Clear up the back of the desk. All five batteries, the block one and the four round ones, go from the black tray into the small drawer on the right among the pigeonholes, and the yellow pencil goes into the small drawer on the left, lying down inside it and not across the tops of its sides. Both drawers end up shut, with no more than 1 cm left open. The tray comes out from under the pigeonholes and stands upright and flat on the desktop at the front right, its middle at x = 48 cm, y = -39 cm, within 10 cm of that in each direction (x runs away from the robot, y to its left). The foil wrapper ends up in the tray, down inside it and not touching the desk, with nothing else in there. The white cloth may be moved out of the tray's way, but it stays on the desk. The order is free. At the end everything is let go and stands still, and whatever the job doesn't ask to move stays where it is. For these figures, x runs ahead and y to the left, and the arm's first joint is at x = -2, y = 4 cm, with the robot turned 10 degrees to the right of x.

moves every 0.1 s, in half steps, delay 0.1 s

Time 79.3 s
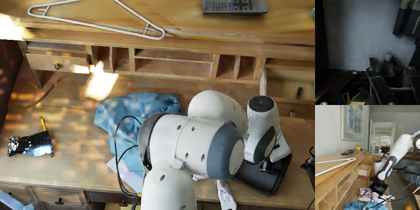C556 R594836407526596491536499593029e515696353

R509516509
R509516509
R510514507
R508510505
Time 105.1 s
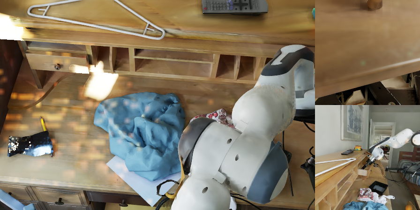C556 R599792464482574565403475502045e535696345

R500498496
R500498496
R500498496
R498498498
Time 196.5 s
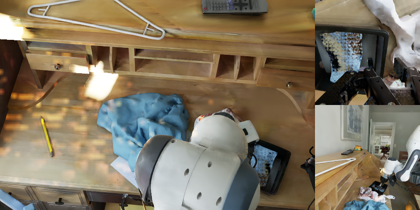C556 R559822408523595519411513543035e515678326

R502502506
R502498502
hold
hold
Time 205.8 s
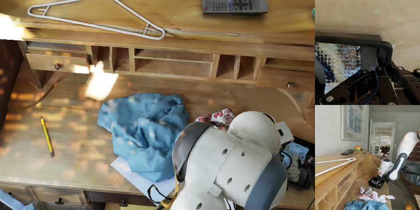C556 R587832413523596518411514544007e531688337

hold
hold
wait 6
R498500498502500500524
R498500498500500500524
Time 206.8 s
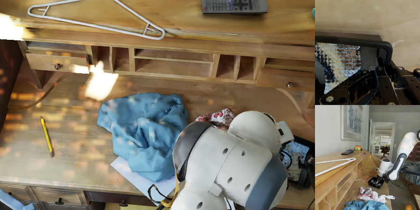C556 R587832414524595519411513544008e532688337

R498500496500500500522
R500498496500500500513
hold
R502496498
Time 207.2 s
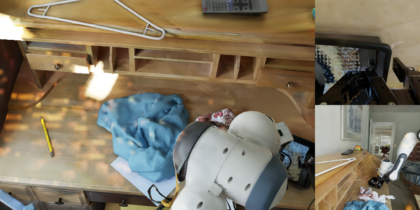C556 R587832414523595519411513544031e532688337

R502496498
R502496498
R502496498
R502496498
R502496498
R502496498
R494458502
R488420505
R449396517
R412388522
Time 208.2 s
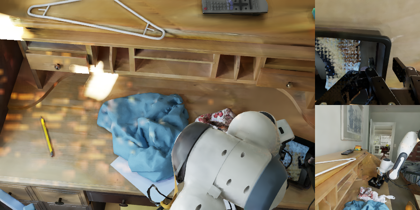C556 R587827415524595521411513544031e530686335

R390406523
R384428520496502504500
R391448517496504504500
R423468507496504504500
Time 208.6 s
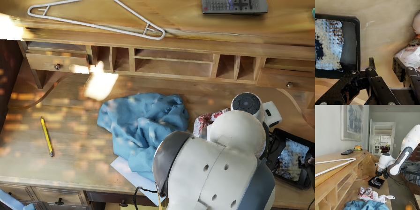C556 R572812421524595521410513542031e521679327

R429472507496504502500
R429472509496504502500
R417468516496504502500
R429472511496504502500
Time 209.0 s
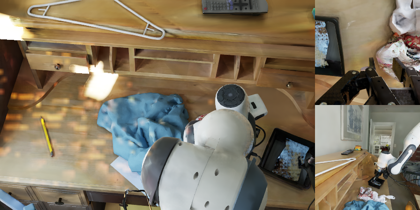C556 R563809424523595521410512542031e518677324

R427470513
R427468515496504500500
R419466519496504500500
R433472515
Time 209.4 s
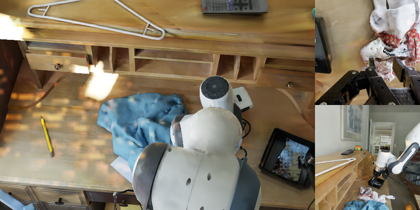C556 R552805427522595521410511542031e514676322

R433470519496504498500
R430470521496504498500
R422466527496504498500
R436472522496504498500
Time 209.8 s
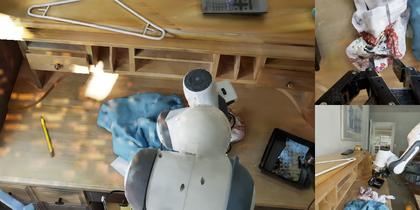C556 R539800431521595522410511542031e511675320

R434472524496504498500
R432472525496504498500
R422468529496504498500
R436474524496504498500
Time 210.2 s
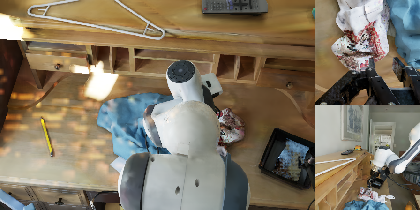C556 R530797434521595522410510541031e509674320

R432474523496504498500
R428474523496504498500
R418474526
R432478523
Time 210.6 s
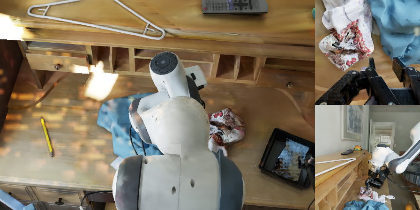C556 R518793438521595522409510541031e507674320

R428482523498502498500
R426486523
R416488526500500498500
R430494523
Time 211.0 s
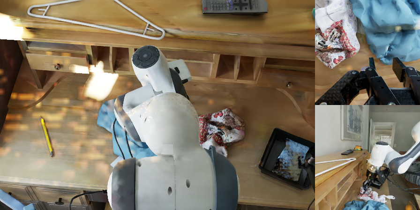C556 R508790440520595523409510540031e505674320

R426494525500500498515
R424496529500500500515
R416494532502498500513
R430498529
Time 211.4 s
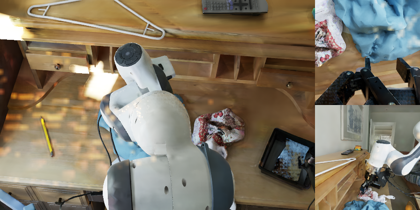C556 R497788442519595525408508538044e503675320

R426498529502498500500
R422500529504496500500
R412498532506494500500
R426500529506496500500
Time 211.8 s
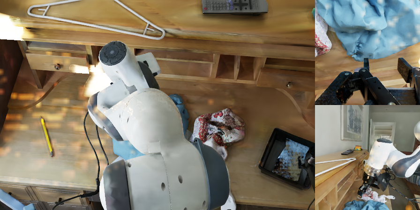C556 R486786445517594529407506535046e501675322

R420500533508496501500
R415502534510494503500
R405502538512492503500
R420504533508494503500
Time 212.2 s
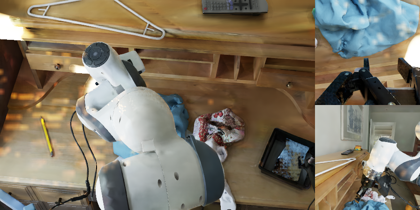C556 R475785447515593533405504531046e500676323

R418504532508494505500
R413502536510494505500
R403500538512494505500
R420504533510496505500
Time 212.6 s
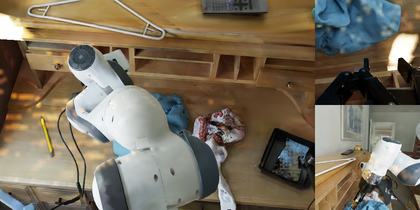C556 R463784450512592538404501527046e498677326

R414504532510494505500
R411504536512494505500
R401502539512492505500
R417504534510496505500
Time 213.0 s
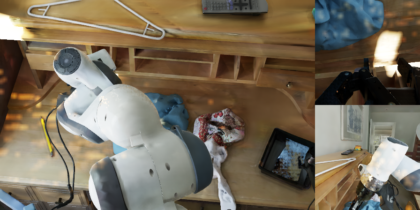C556 R452783453508589544403498522046e496678328

R413506536510494505500
R409506538510494505500
R401506541512492505500
R417506536510496505500
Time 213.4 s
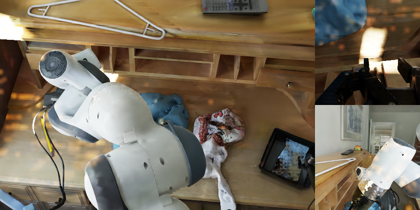C556 R440782455505587549402495518046e493680331

R415508542510496505500
R415510544510496505500
R415510548512494505500
R421512545510494505500
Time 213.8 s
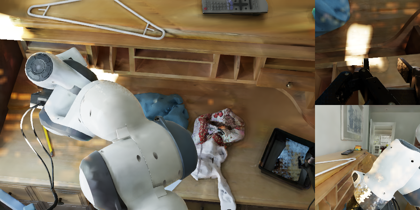C556 R429782458501585553401493513046e490683335

R441512538508498503500
R455516539506500502500
R463516542
R467518542506500502500
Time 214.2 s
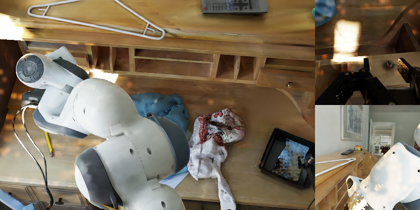C556 R421782462499583555401492510046e487686339

R469518540
R469518536
R472516532
R472514532504500502500
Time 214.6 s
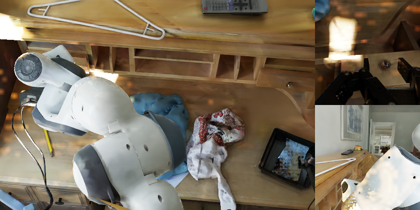C556 R419784465498583556401491509046e486688342

R472514530
R474514528
R478512525
R483510521
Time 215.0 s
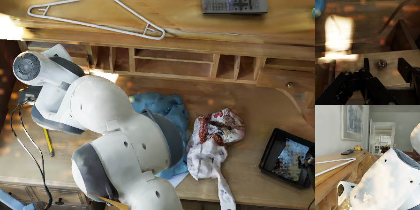C556 R417785467497582557401491508046e485690343

R487508517
R487508515
R487508515
R489508513
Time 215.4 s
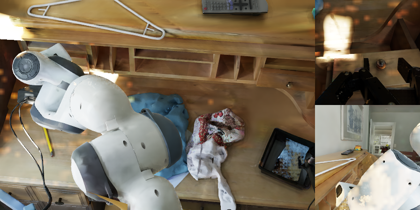C556 R416785468497582557401491508046e484691344

R491506509
R498504506
hold
hold
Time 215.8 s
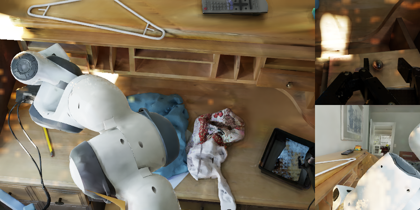C556 R415786469497582558401490509046e483693346

R502496498
R502498496
R502498496
R502498496
R502498496
R502498496
R502498496
R502498496
R502498496
R502498496
R502500496
R502500496
R502500496
R502500496
R502500496
R503510510
R505518520
R504524528
R502524532
